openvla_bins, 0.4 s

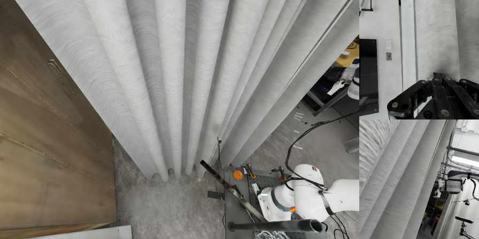R 786 -307 908, -54 -40 75, -82 46 -34, 5. Camera 1143, 0 -55 -83

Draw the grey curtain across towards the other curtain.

166 119 134 129 133 137 0
